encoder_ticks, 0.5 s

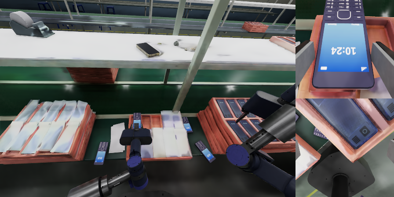R joints 144 -91 -50 -111 -59 144 -19, 423 -477 313, -3 -1 -100, -68 -73 2, 89. L joints 64 100 -36 -71 35 76 -76, 551 53 106, 81 -1 -59, -1 -100 0, 56. Camera 203 37 754, 67 -8 -74, -6 -100 5
3686,1015,1477,785,1380,3685,1831,89,2772,3185,1642,1235,2451,2910,1188,56

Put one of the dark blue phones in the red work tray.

3686,1015,1477,785,1380,3685,1831,89,2716,3175,1599,1219,2268,2966,1283,51
